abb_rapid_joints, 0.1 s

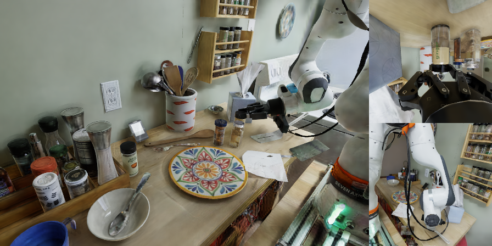R joints -32 12 -16 -149 89 103 -160, 430 -129 107, 74 61 -29, -63 78 3, 52. Camera 24 616 467, 64 -62 -46, -69 -73 3
MoveAbsJ [-31.7,12.1,-15.6,-149.5,89.2,102.5,-160.3], vmax, fine, tool0;
g_MoveTo 51.8;

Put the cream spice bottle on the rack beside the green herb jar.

MoveAbsJ [-31.6,10.4,-15.7,-150.0,88.5,103.0,-159.2], vmax, fine, tool0;
g_MoveTo 12.0;
